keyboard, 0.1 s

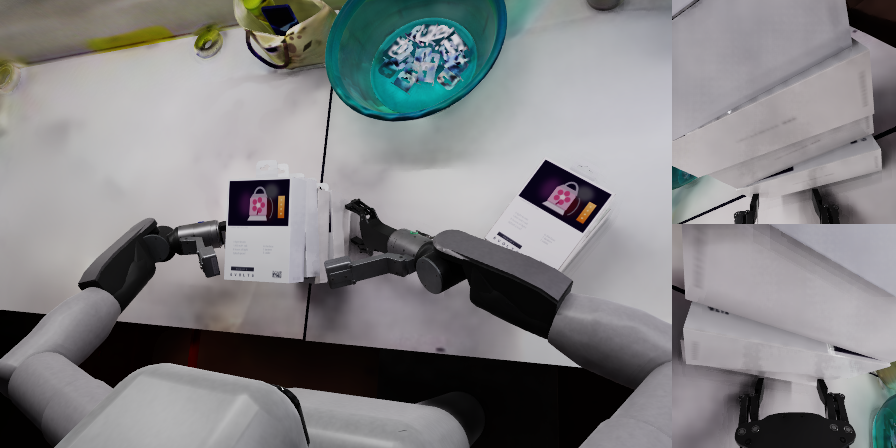R -311 861 257, -73 49 47, 8 -63 77, 64. L -457 861 276, 86 46 20, -14 60 -79, 66. Camera 896, -36 89 27, 93 38 0

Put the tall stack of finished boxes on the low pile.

R> a1 s1 i1 e1 j1 x1 L> d1 s1 i1 q1 l1 x1
